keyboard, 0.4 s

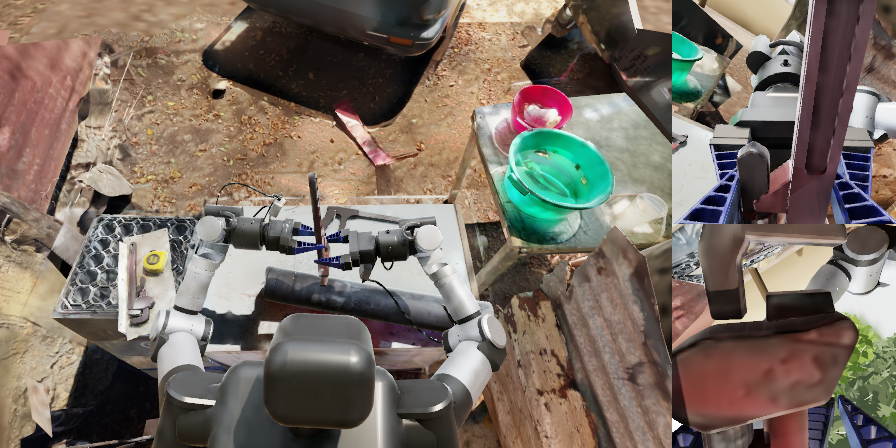R -45 896 368, -98 17 -7, -2 -48 -88, 80. L -36 871 393, 100 0 -4, -4 -53 -85, 56. Camera 1208, 0 89 45, 100 0 0

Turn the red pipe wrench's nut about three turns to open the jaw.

R> d14 f6 w14 x1 L> f1 w1 x16
